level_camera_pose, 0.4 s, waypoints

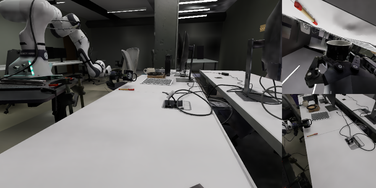R -109 198 1359, 97 3 -24, 22 36 91, 83. Camera 288, 0 25 97, 100 1 0
R473549590597503476522536591083

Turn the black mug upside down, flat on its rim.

R474555590597500477523505597043
